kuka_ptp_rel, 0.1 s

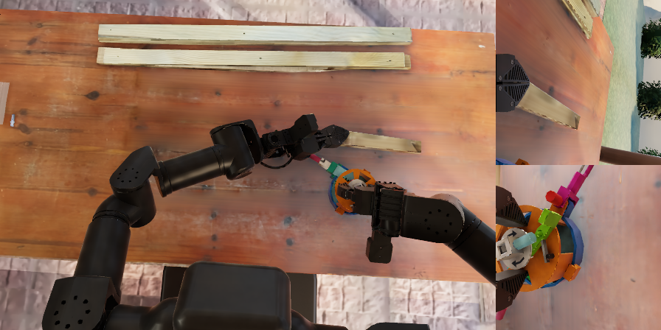R joints -74 -91 87 -134 44 -35 64, 338 -293 80, 35 -1 -94, -1 100 -1, 56. L joints -59 9 -86 -69 56 12 -4, 496 -261 38, 35 -82 -45, -92 -39 0, 0. Camera 141 -22 1122, 22 2 -97, 7 -100 0

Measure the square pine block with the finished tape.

R: PTP_REL {A1 0.00, A2 -0.09, A3 0.01, A4 0.03, A5 0.09, A6 -0.06, A7 0.01}
R: GRIP(15.1)
L: PTP_REL {A1 0.02, A2 -0.01, A3 0.00, A4 -0.01, A5 -0.01, A6 -0.01, A7 0.08}
